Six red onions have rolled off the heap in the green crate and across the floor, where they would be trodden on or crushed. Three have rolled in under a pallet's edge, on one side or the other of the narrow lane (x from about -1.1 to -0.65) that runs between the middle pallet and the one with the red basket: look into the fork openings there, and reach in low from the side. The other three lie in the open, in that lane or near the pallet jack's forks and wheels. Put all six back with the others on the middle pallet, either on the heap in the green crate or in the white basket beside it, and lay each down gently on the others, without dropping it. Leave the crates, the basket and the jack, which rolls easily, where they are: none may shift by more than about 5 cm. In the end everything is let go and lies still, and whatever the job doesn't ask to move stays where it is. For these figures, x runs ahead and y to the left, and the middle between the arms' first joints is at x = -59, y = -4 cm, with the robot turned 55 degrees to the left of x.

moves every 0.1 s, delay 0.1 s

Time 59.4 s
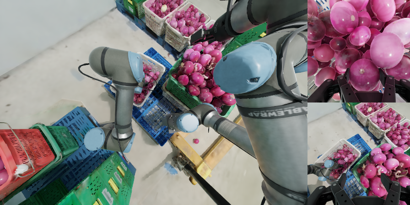C578 R559589340491588546598500518088 L483759345501600500592500539072

L500502501
hold
L500502500
L500500500
hold
L500499499
L500498499
L499497499
L499497500
L499497500
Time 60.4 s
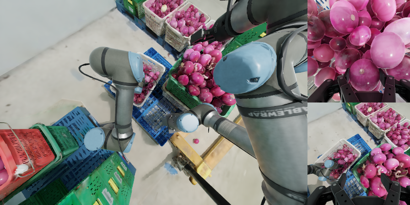C578 R559589340491588546598500518088 L482759345500600500592500539072

L500497500
L500497500
L500498501
hold
hold
L500499501500500500515
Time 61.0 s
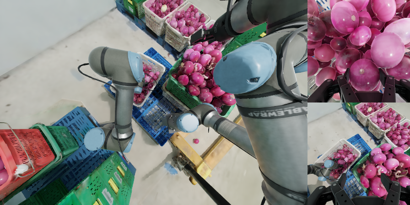C578 R559589340491588546598500518088 L482758345500600500592500539072

L500499500500500500515
L500488501500500500515
L500477501500500500512
L500460492501498502500
L501451483501496503500
